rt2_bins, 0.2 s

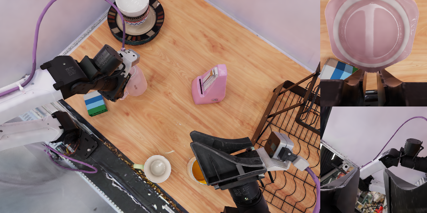R 207 -28 370, 28 83 48, 52 28 -80, 35. L 214 249 99, 43 -10 -90, 1 -99 11, 14. Camera 132 2 763, 19 17 -97, 65 -76 0

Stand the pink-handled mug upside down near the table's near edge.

0 128 128 128 128 128 128 149 128 128 124 133 130 128 255
